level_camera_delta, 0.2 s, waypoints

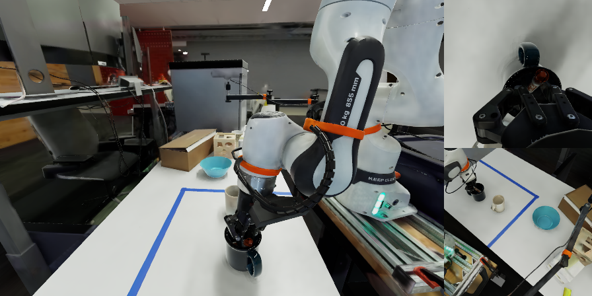R 58 411 361, -12 99 -2, -92 -12 -38, 31. Camera 496, 0 36 93, 100 1 0

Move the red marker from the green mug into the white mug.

R495513500502500501469
